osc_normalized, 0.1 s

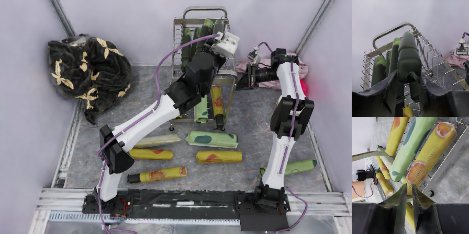R 465 -242 179, 22 86 -45, 36 -50 -79, 7. L 425 -104 440, 94 -34 8, -30 -90 -32, 29. Camera -158 12 962, 51 2 -86, 0 -100 -2

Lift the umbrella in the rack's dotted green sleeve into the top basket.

[0.000, 0.000, 0.000, 0.000, 0.000, 0.000, 0.81, -0.008, -0.014, -0.004, -0.047, 0.020, 0.030, 1.00]
